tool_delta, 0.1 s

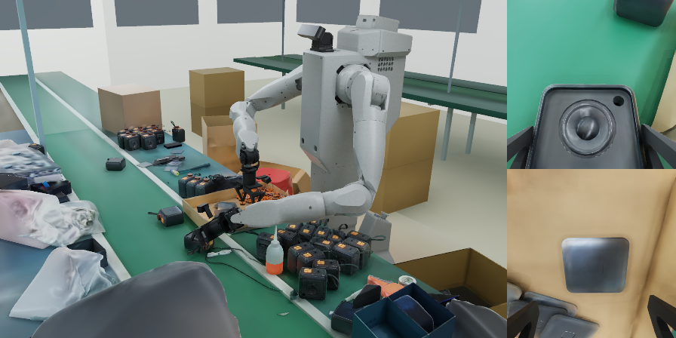R -18 822 1833, 0 100 0, 58 0 -82, 89. L -207 859 1600, -68 58 45, 56 2 83, 87. Camera 902, 0 34 94, 100 0 0

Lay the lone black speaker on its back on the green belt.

R499502513499500500501 L499500501500500500501
